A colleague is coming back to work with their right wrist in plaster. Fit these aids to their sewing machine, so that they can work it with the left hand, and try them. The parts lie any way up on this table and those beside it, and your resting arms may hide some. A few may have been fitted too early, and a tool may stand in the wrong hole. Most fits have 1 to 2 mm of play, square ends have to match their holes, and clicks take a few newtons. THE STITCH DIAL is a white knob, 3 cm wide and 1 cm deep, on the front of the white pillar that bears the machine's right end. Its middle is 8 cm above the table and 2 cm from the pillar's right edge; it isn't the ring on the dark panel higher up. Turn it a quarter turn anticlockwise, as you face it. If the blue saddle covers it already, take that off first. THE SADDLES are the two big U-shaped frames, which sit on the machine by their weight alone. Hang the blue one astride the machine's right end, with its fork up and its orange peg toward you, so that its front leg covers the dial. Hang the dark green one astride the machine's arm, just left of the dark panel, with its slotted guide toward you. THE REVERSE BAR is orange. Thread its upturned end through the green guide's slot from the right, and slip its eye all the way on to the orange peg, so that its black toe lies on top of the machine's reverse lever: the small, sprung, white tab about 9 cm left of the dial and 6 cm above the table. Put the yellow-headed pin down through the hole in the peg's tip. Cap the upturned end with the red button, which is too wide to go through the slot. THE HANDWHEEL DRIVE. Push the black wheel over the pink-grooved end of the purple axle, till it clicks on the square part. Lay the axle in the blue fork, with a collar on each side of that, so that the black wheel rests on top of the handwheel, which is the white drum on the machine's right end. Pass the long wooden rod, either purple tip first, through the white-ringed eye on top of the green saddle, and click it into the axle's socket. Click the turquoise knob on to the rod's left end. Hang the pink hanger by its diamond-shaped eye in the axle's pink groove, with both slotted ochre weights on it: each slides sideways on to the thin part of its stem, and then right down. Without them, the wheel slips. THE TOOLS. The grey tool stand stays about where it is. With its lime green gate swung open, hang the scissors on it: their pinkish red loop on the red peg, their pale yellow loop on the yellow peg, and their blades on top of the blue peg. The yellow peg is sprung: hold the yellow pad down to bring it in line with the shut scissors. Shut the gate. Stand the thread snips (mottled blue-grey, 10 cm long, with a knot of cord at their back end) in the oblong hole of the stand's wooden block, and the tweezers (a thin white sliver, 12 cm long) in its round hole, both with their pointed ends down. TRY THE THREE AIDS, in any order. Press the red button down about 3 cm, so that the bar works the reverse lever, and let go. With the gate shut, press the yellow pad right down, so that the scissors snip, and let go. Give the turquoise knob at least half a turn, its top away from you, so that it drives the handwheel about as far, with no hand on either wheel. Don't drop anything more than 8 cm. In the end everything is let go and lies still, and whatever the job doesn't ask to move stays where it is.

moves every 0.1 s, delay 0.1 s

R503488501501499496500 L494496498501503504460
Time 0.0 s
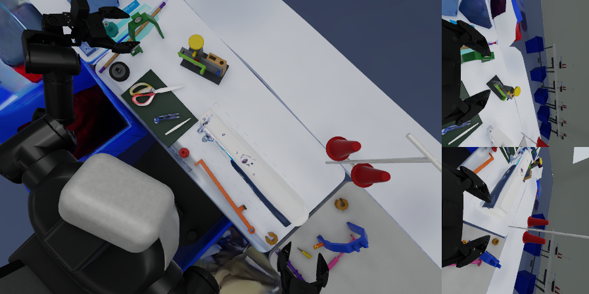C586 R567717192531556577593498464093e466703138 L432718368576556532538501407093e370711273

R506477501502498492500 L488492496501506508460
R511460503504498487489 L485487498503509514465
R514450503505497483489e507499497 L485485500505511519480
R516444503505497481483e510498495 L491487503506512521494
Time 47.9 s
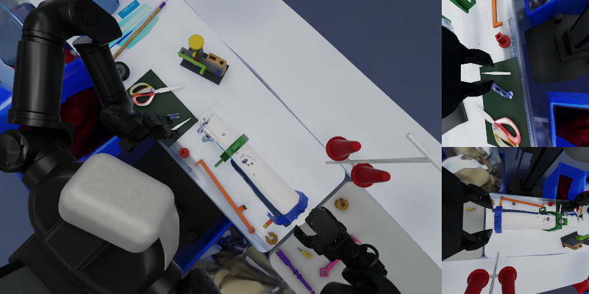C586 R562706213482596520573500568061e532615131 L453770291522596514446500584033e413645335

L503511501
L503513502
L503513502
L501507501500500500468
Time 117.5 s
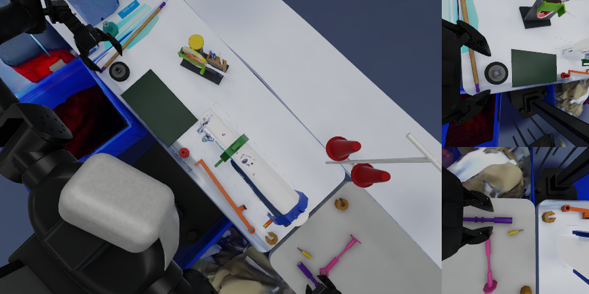C586 R587765143488598515576500565044e533650126 L393765352532587462423500436093e354656320

R497511502 L505513492
R496512500 L505513491499501500500
R496512498 L504513491
R496510497 L504511494
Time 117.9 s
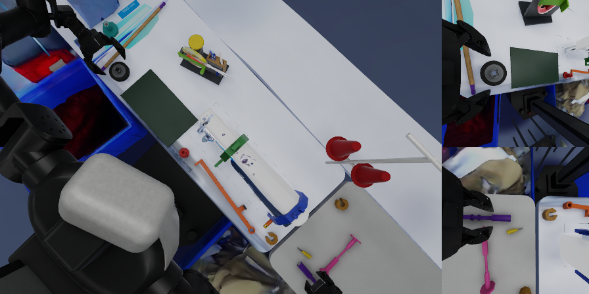C586 R587769146488598515576499565044e536649130 L395769350532587462423500437093e355658320

R496510497 L503510495
R496511498 L503512495
R496512498 L503513493
R495512496 L504513493
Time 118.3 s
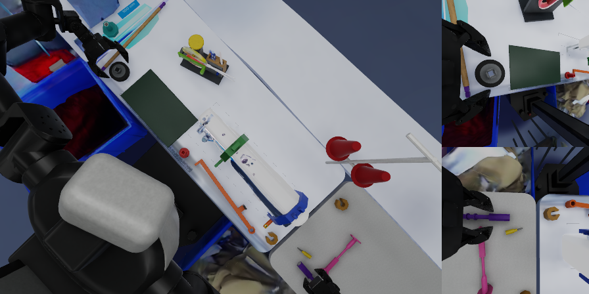C586 R587773146488598516576499565044e540649135 L397773348532587462423501437093e356661320

R496508496499499501460 L502507495500500501460
R497503496499499501460 L501503497500500501460
R498501496499500500465 L499500499500500500460
R499501498499500500478 L499500499499500500460
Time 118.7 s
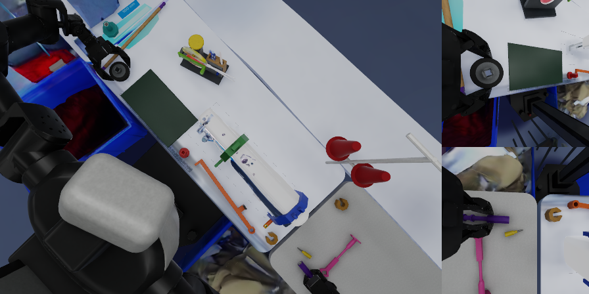C586 R586775146488598515575500566023e542649138 L398776347531587462423500437079e356662320

R498501499500500501478 L499500499499500500460
R498501499500500501478 L501500500500500500460
R499495498 L501494500
R499489498 L501488500
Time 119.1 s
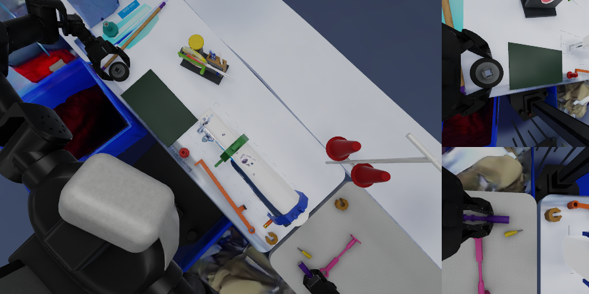C586 R586775145487598514575501566023e542649137 L397775347531587461423500437080e356661320

R502488504 L499489501
R504487508 L499489500
R503485505 L499487500
R503484506 L499485500
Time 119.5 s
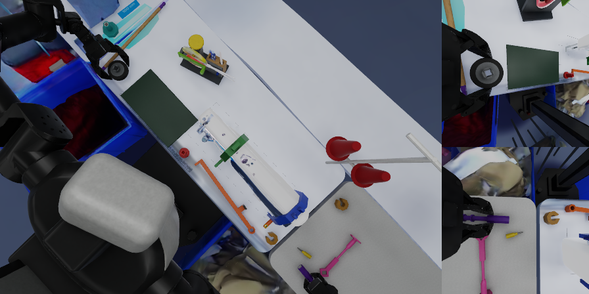C586 R585770144486598513575502566023e537649131 L398771347531587462423500437080e354657320

R505485508 L498486500
R504484507 L499486500
R503484504 L498486500
R503489504 L498490499
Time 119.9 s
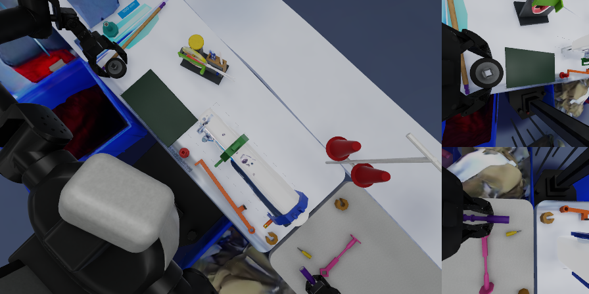C586 R585765144486598513575502566023e531651124 L398765347531587462423500437080e353652320

R503495504 L498496500
R501499502
hold
hold
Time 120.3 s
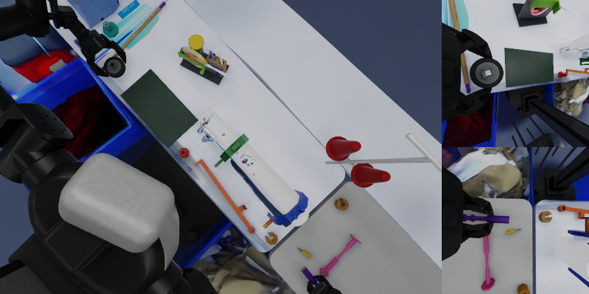C586 R586763145487598514576500565023e528652122 L398763347531587462423500437080e352649320

hold
R490494503500502502490 L507493496502501496490
R479489505501505504490 L515486491504502493490
R465482509503508506490 L520479485505504491490
R456477510503510508490 L524475483506504490490
R452474514503511509490 L525474482506504489490
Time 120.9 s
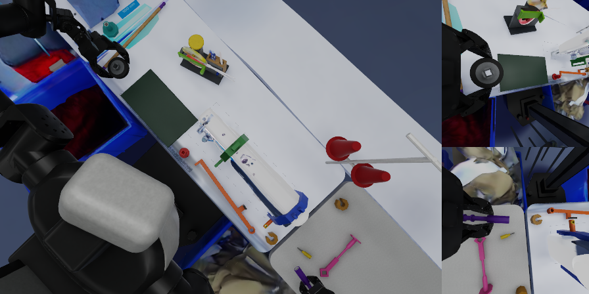C586 R575757147481597517581506558023e518653116 L405757344540585467422513439080e351642319

R452472517503511510490 L524474482506504489490
R455472523503512510490 L526474482506504489490
R458473528503513511490 L527473483507504488490
R462473536504512511490 L527473484507504488490
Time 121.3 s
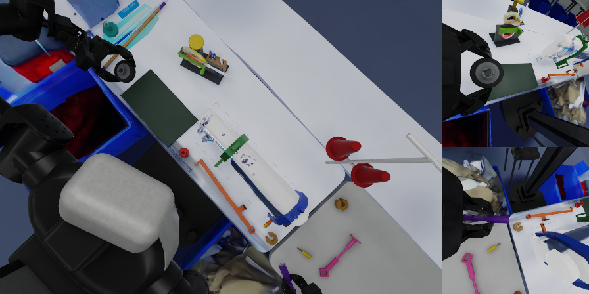C586 R556747155470592525589517542023e503653109 L416747337553581473423532445080e349631317

R467474540503512511490e486504497 L526474484507504489490
R472475545503512511490e495506500 L527474484507503489490
R478476550504512510490 L527473483507503488490
R481477550503511510490 L527473483507504488490
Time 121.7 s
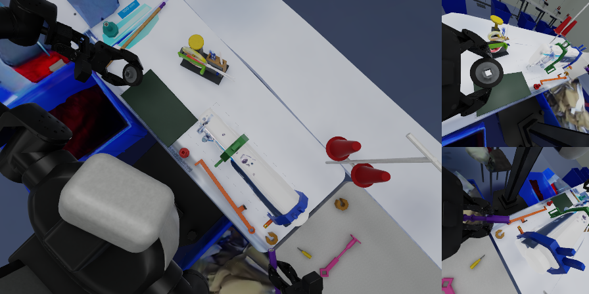C586 R543736171461585536592532524023e499654108 L427736331565573478427550453080e348624313

R482477552503511510490 L527473484506504489490
R484477553504511509490 L527473484506503489490
R484477552504511509490 L527473484507503488490
R486478553503510510490 L527473483507504488490e500490495
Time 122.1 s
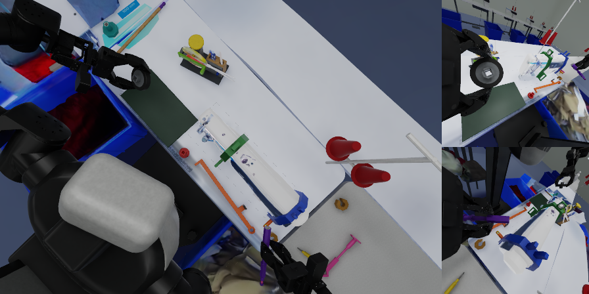C586 R535727192456577547589546508023e504658110 L439726324575563482435566462080e347619310

R489478554503510510490 L528473484507504488490e500492496
R493478555503511509490e529528524 L528474483507504488490
R495479556504511509490e529532529 L528473483507504488490
R499478557504511509490 L527473483507503488490
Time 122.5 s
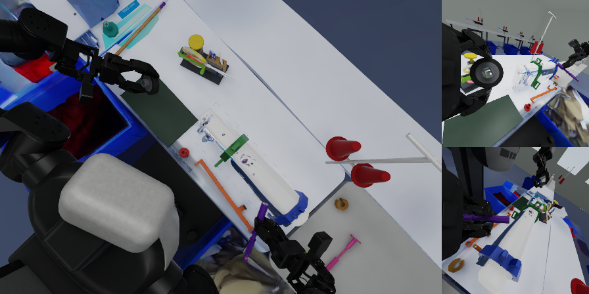C586 R530720214454568557580559494023e515666118 L450715318584551484446580473080e346617309

R501479557504512509490 L528473484507503488490
R502478559505512509490e529490517 L528473483507504488490
R501480559504512511490e530465507 L528472483507504488490
R500490550500511511490 L528471482507504488490
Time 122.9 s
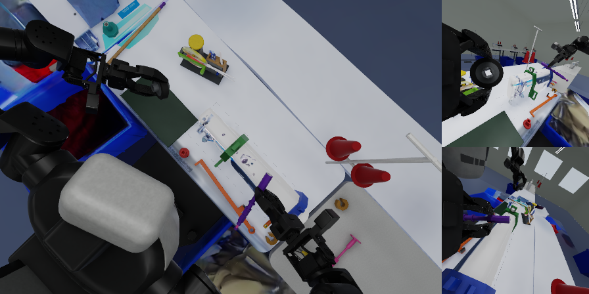C586 R530710238457557570570570486023e526671128 L461705312591538485459590484080e345619308

R498491549500511511490 L529471482507504487490
R498488550500511511490 L529471482507504487490
R498488550501511511490 L529471482507504487490
R499487551501511510490 L527472483507504488490
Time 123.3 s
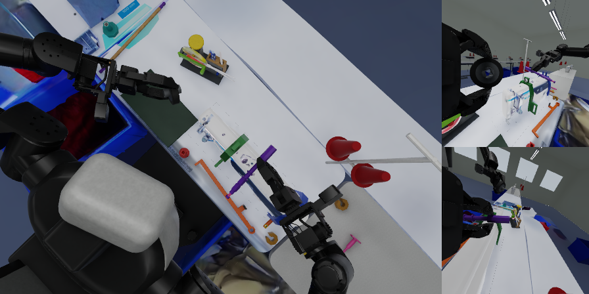C586 R530704260461550578554580475023e536662134 L472694305596524483475597495080e345623310

R498484555503511510490 L526473484506503489490
R498481557504511510490 L521478487505503491490
R498481556503511510490 L516482489504503492490
R498481555503511510490 L508490495502501496490
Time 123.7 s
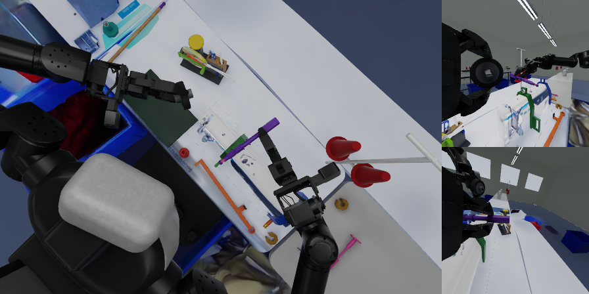C586 R530699282469543585537588469023e538676147 L481686300597513481488599504080e346629313

R498481555504511511490 L503495498
R497482554504511511490 L501497500
R497484553503510510490 L501497500
R496486546502509508490 L501498500
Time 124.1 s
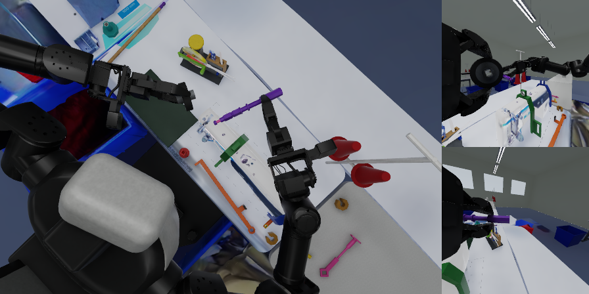C586 R531692305479535591518593468023e536689163 L482684299597511480490599505080e346630314

R497487539502508507490 L501498500
R491490526502505506490 L501498500
R487493516501503504490
R483496504
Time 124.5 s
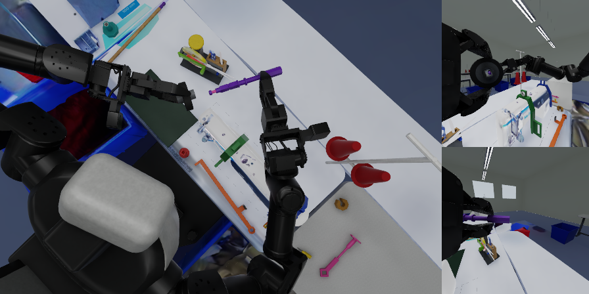C586 R529688319486531594506595469023e532696176 L482684299598511480490599505080e346630314

R480497497
R487500496
R494501498
hold
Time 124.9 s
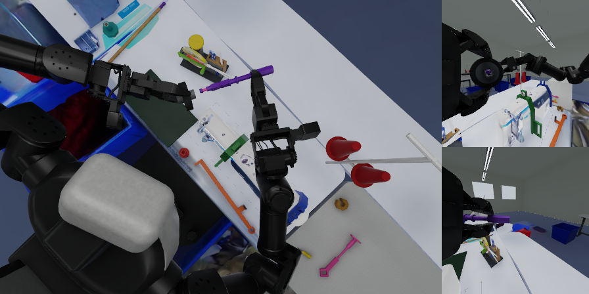C586 R523686319486531594505595470023e530698177 L482684299598510480490599505080e346630314

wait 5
R497500499
R494500498
R492500497
R492500498
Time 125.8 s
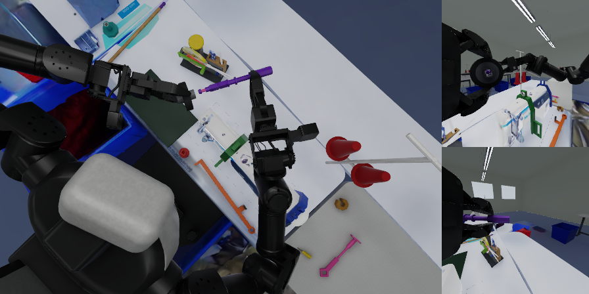C586 R522686318486531594505595470023e529699177 L483684299598510480490599505080e346630314

R492500498
R493500498
R493500498
R493500499
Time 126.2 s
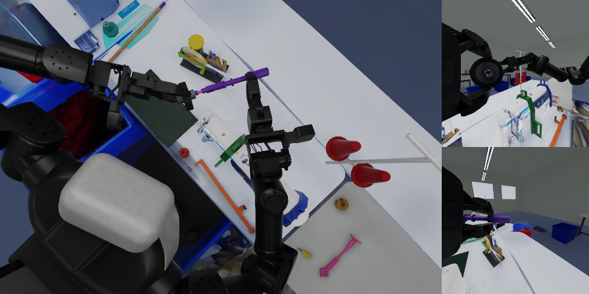C586 R519686317486531594505595470023e528699176 L483684299598510480490599505080e346630314

R494500499
R495500499
R495500499
R495500499
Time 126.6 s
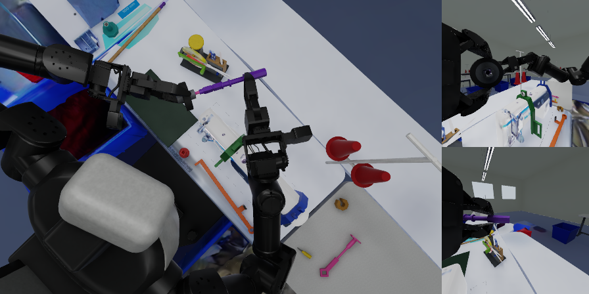C586 R518686316486531594505595470023e527700176 L483684299598510480490599505080e346630314

R495500499
R495500499
R495500499
R495501499
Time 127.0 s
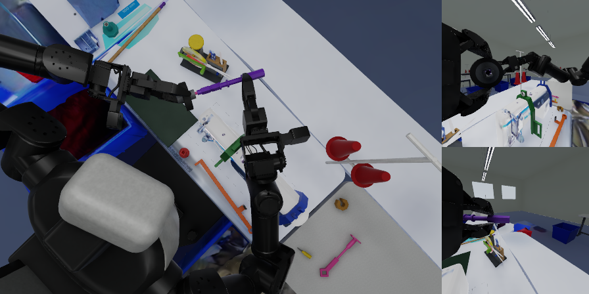C586 R516686316486531594505595470023e527700175 L483684299598510480490599505080e346630314

R495501499
R495500499
R495500499
R495500499
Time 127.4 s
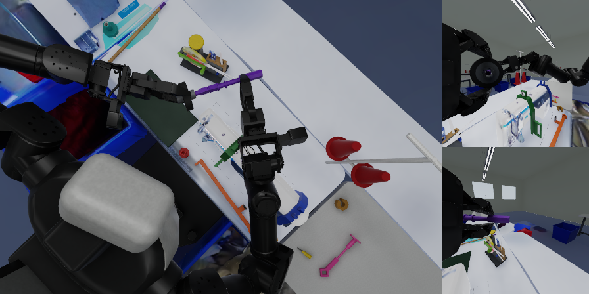C586 R515686315486531594505595470023e526701175 L483684299598510480490599505080e346630314

R494500499
R495500499
R497500500
hold
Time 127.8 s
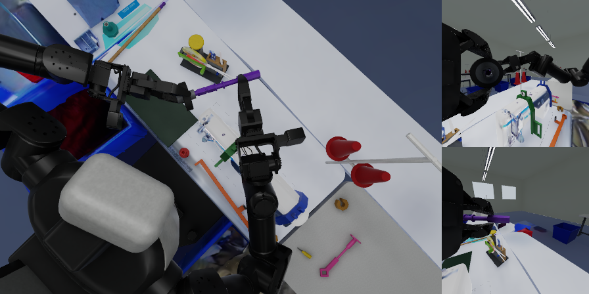C586 R513686315486531594505595470023e525701175 L483684299598510480490599505080e346630314

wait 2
R498500500
R496500499
R495500499
R495500499
R496500499
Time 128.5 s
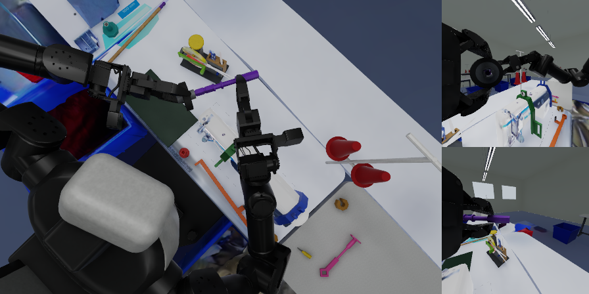C586 R512686315486531594505595470023e525702175 L483684299598510480490599505080e346630314

R496500499
R496500498
R497500499
R496500499
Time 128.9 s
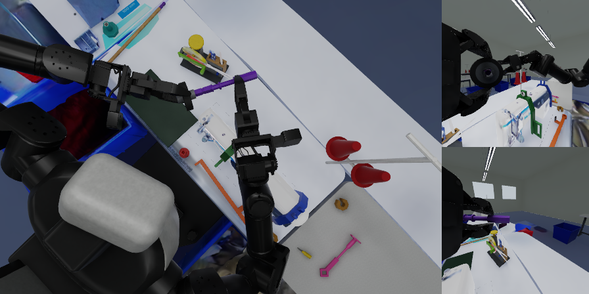C586 R511685314486531594505595470023e524702175 L483684299598510480490599505080e346630314

R496500499
R495500499
R497500499
R498500499
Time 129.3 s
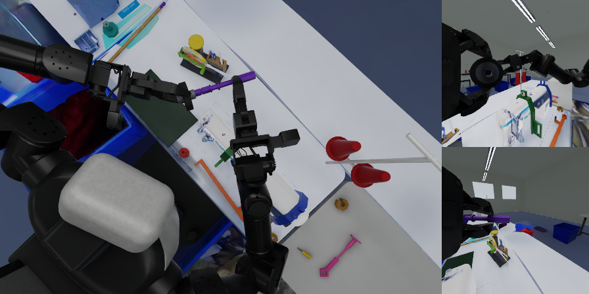C586 R510685314486531594505595470023e524703175 L483684299598510480490599505080e346630314

hold
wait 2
R495500498
R492500497
R489499497
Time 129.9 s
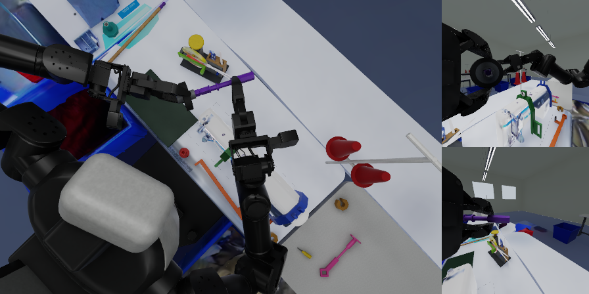C586 R509685313486531594505595470023e523703174 L483684299598510480490599505080e346630314

R492500498
R492500498
R492500498
R491500498
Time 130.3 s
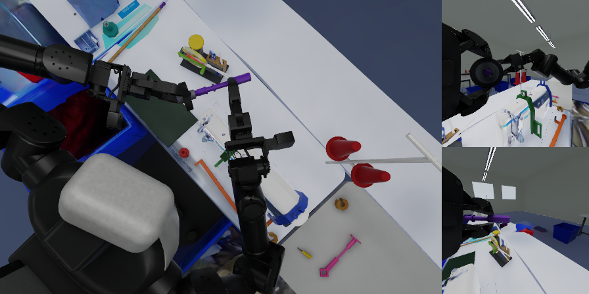C586 R506685313486531594505595470023e522704174 L483684299598510480490599505080e346630314

R492500498
R492500498
R493500498
R494500499
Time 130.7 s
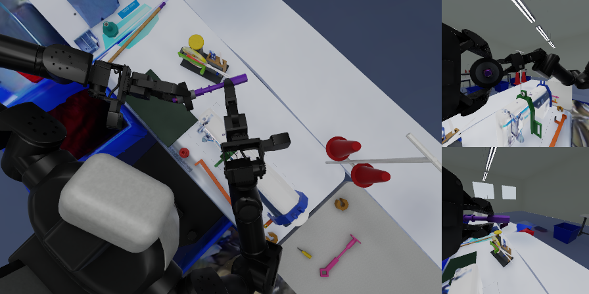C586 R504685312486531594505595470023e521704174 L483684299598510480490599505080e346630314

R495500499
R494500499
R494500498
R495500498
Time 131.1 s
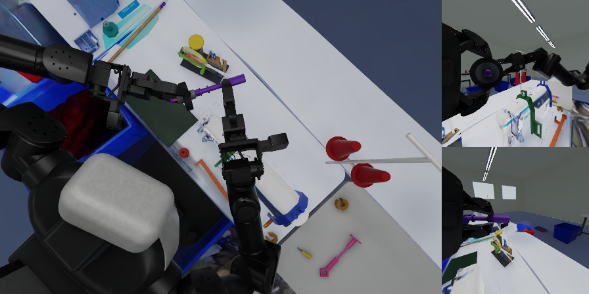C586 R503685311486531594505595470023e520705174 L483684299598510480490599505080e346630314

R495500499
R495500499
R494500499
R495500499
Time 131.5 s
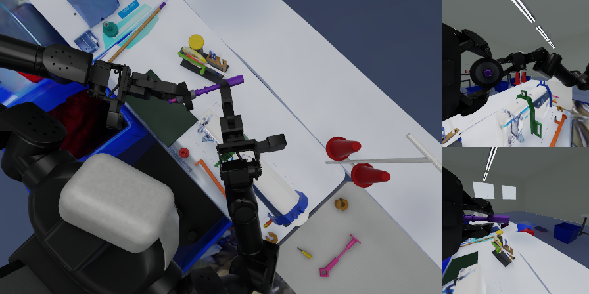C586 R501685311486531594505595470023e520705174 L483684299598510480490599505080e346630314

R495500499
R495500499
R494500498
R495500499
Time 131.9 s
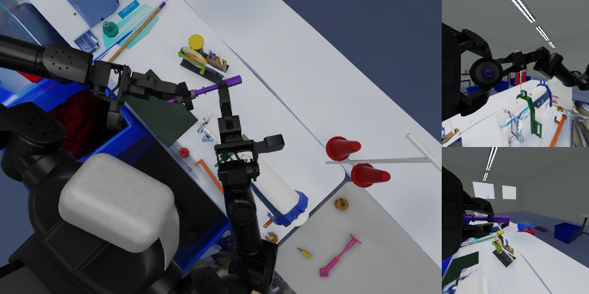C586 R500685311486531594505595470023e519706174 L483684299598510480490599505080e346630314

R497500499
hold
hold
hold
L500500500500500500514
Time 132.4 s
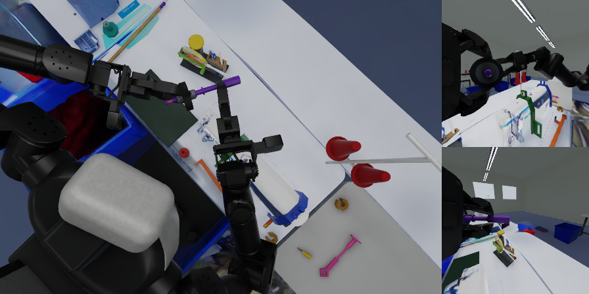C586 R499685310486531594505595470023e519706174 L483684299598510480490599505080e346630314

L500500500500500500514
L500500500500500500512
L500500500500500500507
hold
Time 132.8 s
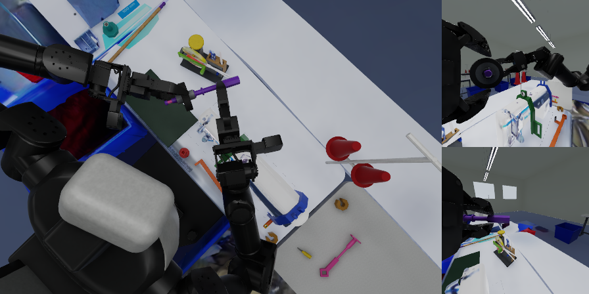C586 R499685310486531594505595469023e519706174 L483684299598510480490599505092e346630314

hold
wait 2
L490499502
L481498504
L472501507
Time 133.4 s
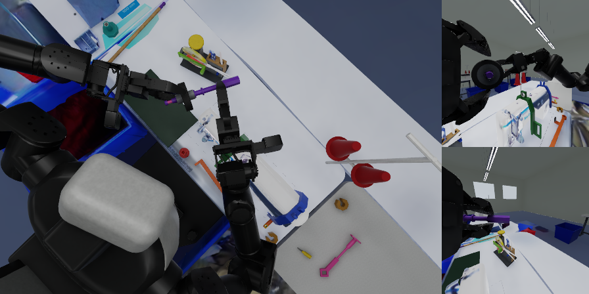C586 R499685310486531594505595469023e519706174 L480682299598509480492600505093e346628312

L466501508
L467508513496495502500
L470514517492491504500
L470524521486486505493
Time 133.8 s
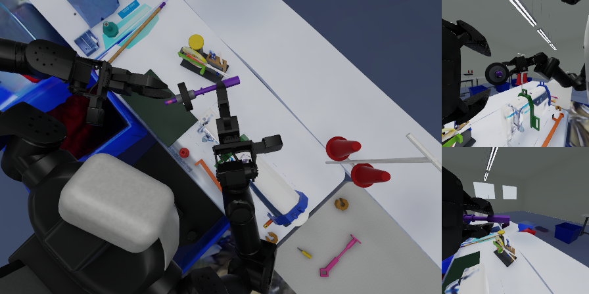C586 R499685310486531594505595469023e519706173 L468683303598509484491600501093e343618306

L471529526483483506493
R500495493502497496490 L470533527481481507489
R500491486505494492490 L470532527481481506492
R502485475507492486490 L470533526481481506490
